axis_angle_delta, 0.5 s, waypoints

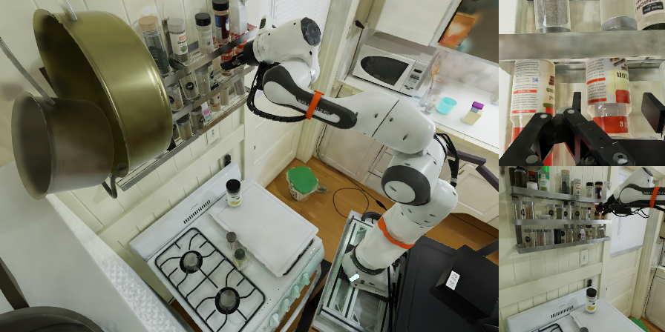R 705 -137 692, 83 -16 -53, 20 98 1, 62. Camera 228 571 1165, 31 -55 -77, -87 -49 0

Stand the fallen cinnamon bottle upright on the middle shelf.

position: -8.7 2.3 3.1; rotation: -0.56 -0.83 0.05 0.8; gripper: 6.8
